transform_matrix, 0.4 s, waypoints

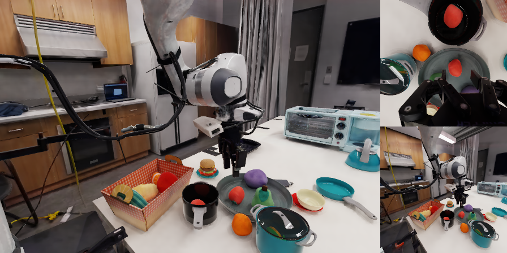R 553 25 136, 3 -2 -100, 38 92 -1, 55. Camera 117 -318 433, 60 75 -26, 78 -63 -3
matrix: -0.923 0.383 0.030 0.553 0.383 0.924 -0.019 0.025 -0.035 -0.006 -0.999 0.136; gripper: 0.055

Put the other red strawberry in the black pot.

matrix: -0.920 0.393 -0.003 0.583 0.393 0.920 0.003 0.021 0.004 0.002 -1.000 0.133
